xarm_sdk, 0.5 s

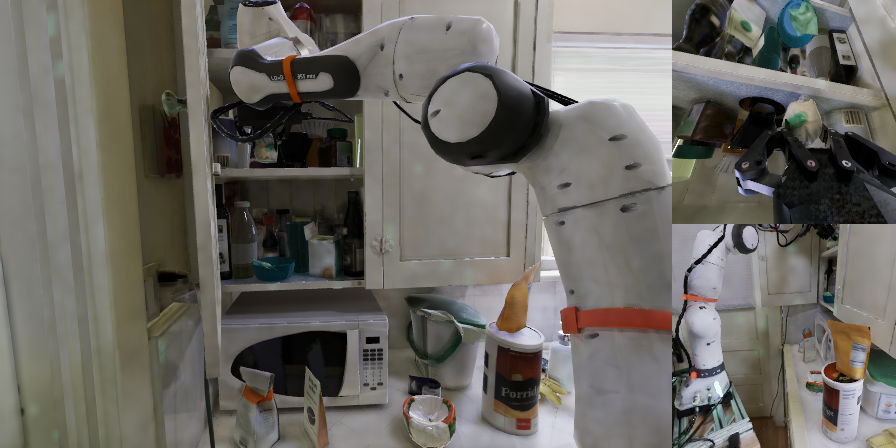R 763 122 712, 71 -26 -66, 29 96 -6, 49. Camera -80 413 598, 85 -51 -10, -52 -86 -1
arm.set_servo_cartesian([763.2, 121.8, 712.2, -174.5, 48.7, 167.3])
arm.set_gripper_position(474)

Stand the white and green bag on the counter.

arm.set_servo_cartesian([763.3, 122.1, 712.4, -174.7, 48.8, 167.3])
arm.set_gripper_position(91)
